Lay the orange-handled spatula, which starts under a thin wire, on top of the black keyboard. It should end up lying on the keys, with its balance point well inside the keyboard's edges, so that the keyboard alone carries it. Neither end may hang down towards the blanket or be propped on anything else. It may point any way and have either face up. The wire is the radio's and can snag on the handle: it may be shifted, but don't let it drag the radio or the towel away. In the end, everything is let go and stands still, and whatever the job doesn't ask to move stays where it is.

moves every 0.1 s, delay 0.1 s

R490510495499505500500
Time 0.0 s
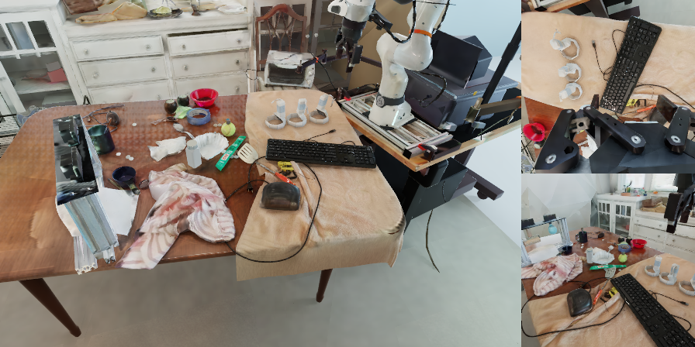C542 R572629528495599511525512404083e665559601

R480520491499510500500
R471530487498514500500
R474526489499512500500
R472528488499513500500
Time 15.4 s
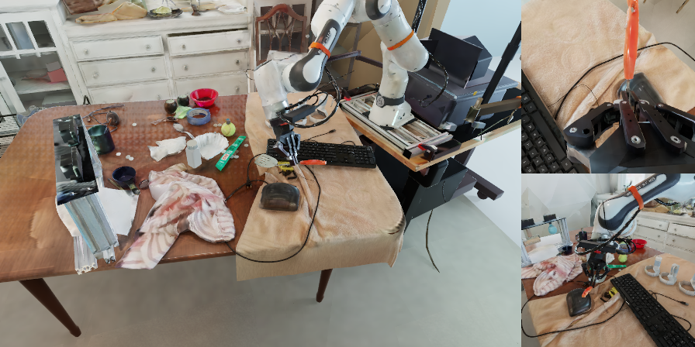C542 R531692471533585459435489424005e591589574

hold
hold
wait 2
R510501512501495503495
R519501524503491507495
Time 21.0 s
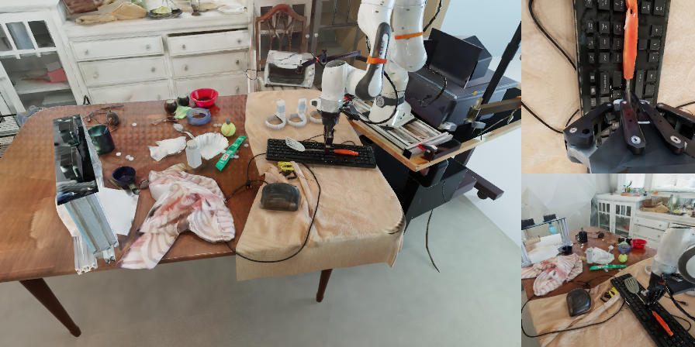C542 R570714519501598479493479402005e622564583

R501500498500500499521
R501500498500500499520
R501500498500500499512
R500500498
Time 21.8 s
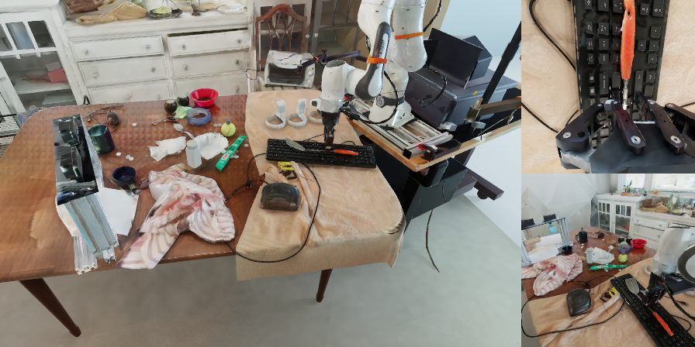C542 R570714519502598479493479402026e623564583

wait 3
R500486499
R500471499
R499447500
R498429503
R498420506
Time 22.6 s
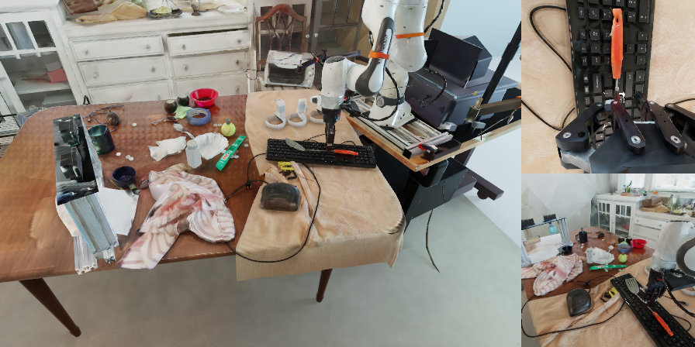C542 R570707517504598479491479403026e630562584

R498419509501499503500
R500443510501499503500
R499468510
R499489510
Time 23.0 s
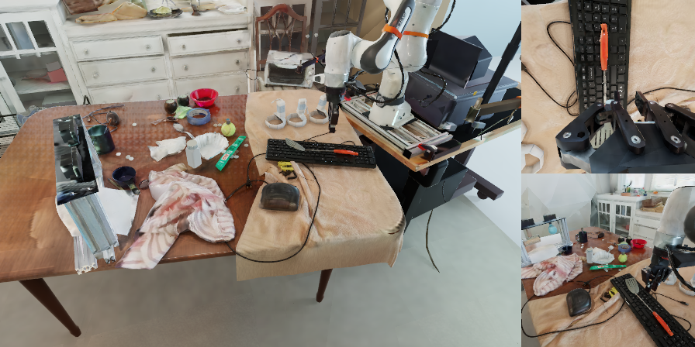C542 R570686516503598479492480402026e650559586

R499501508
R498505508
R498505508
R497504506
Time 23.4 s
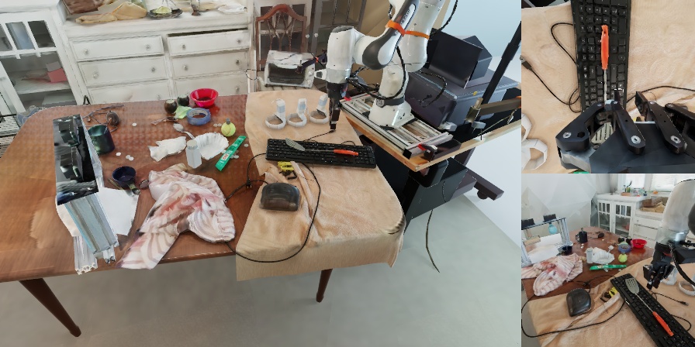C542 R571684517502598480492480402026e653559587

R497502504
R497501501
R498501500
hold
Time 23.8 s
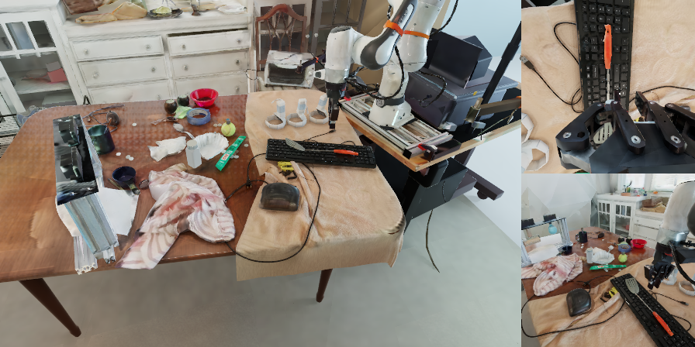C542 R570684519503598480492480402026e653559587

hold
hold
hold
hold
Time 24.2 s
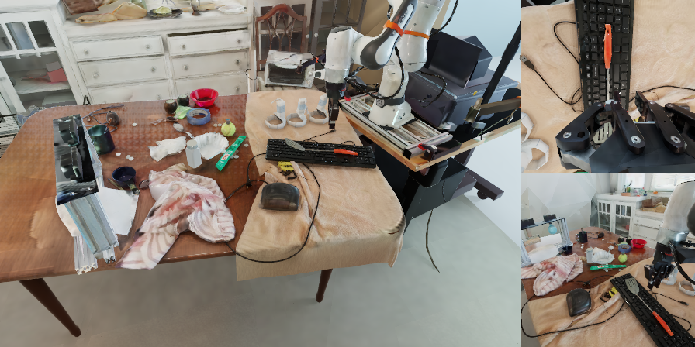C542 R570684519502598479493480402026e653559587

hold
hold
hold
hold
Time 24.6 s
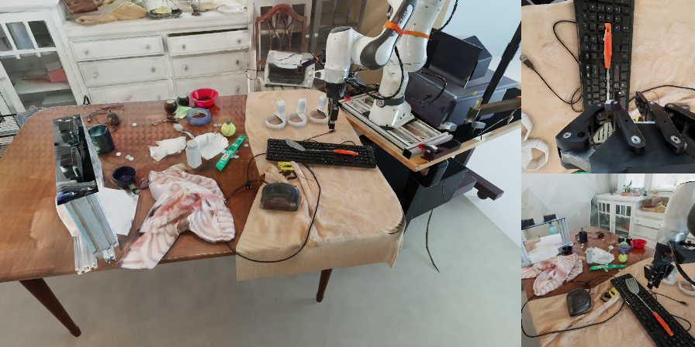C542 R570684519502598479492479402026e653559587

hold
hold
hold
hold
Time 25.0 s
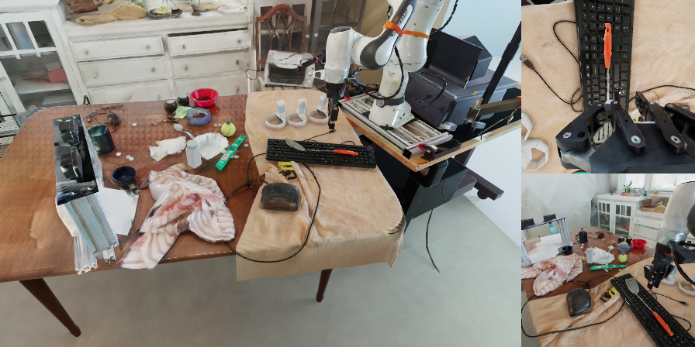C542 R570684519502598479493479402026e653559587

hold
hold
hold
hold
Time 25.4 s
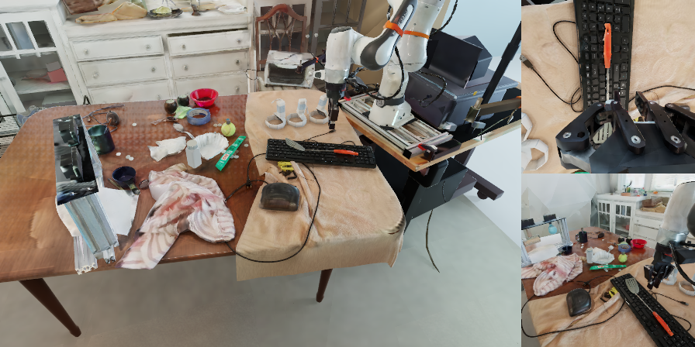C542 R570684519502598479493479402026e653559587

hold
hold
hold
hold
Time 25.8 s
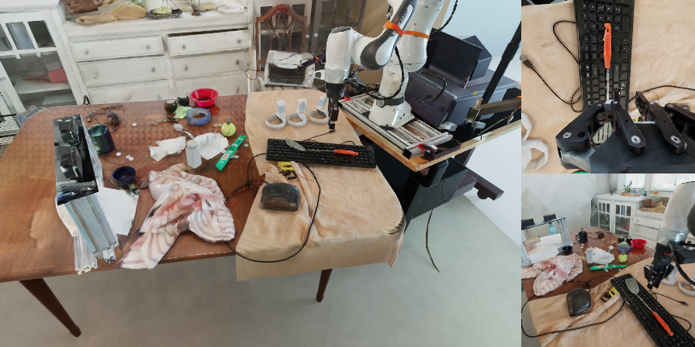C542 R570684519502598479493479402026e653559587

done
